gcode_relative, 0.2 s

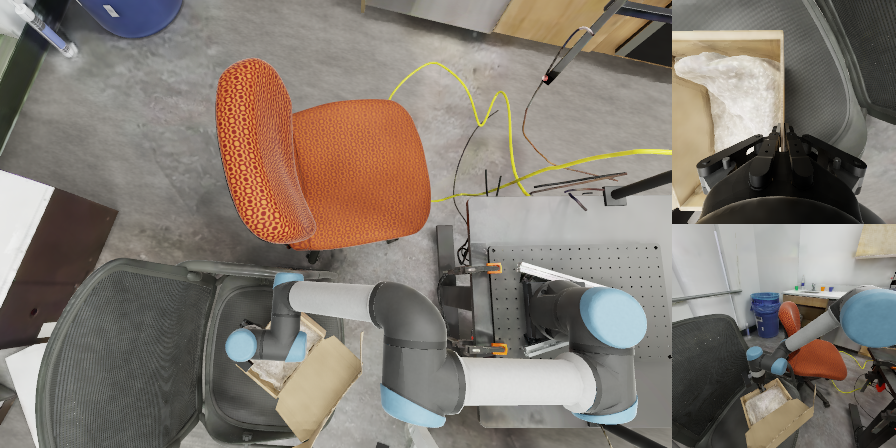R 795 64 549, -1 0 -100, 77 -64 -1, 5. Camera 557 -74 1868, 0 -15 -99, -100 2 0

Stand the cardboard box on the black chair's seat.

G91 G1 X-0.1 Y-0.1 Z-1.0
